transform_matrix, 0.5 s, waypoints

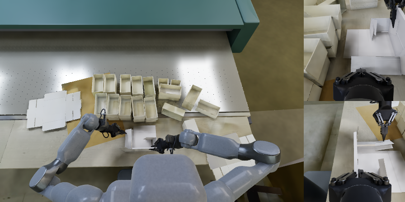R 308 -11 54, -1 67 -75, 100 1 0, 2. L 425 148 19, 2 -67 -75, -100 -3 0, 0. Camera 21 2 1242, 47 -3 -88, -2 -100 2
right matrix: -0.014 1.000 -0.006 0.308 0.745 0.015 0.666 -0.011 0.666 0.005 -0.746 0.054; gripper: 0.002
left matrix: 0.027 -0.999 0.020 0.425 -0.746 -0.034 -0.665 0.148 0.666 0.003 -0.746 0.019; gripper: 0.000

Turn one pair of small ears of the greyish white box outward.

right matrix: -0.015 1.000 -0.009 0.308 0.745 0.017 0.666 -0.011 0.666 0.003 -0.746 0.054; gripper: 0.000
left matrix: 0.025 -0.999 0.020 0.411 -0.745 -0.032 -0.666 0.146 0.667 0.002 -0.745 0.026
